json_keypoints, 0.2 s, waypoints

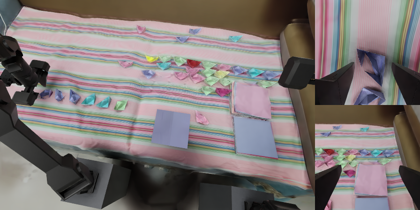R 349 -277 289, 77 2 -64, 1 -100 -2, 86. L 295 582 32, -3 19 -98, 99 11 -1, 55. Camera 52 45 600, 42 7 -91, 17 -99 0
{"right": {"points": [257.0, -278.8, 365.3, 348.9, -223.8, 289.5, 349.6, -329.8, 287.7]}, "left": {"points": [298.2, 558.7, 149.9, 332.5, 586.1, 32.1, 257.6, 578.0, 32.4]}}

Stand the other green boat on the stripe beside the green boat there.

{"right": {"points": [257.0, -278.5, 365.1, 348.9, -223.5, 289.3, 349.7, -329.5, 287.5]}, "left": {"points": [297.6, 554.7, 164.9, 332.6, 582.7, 47.3, 257.4, 573.9, 47.2]}}
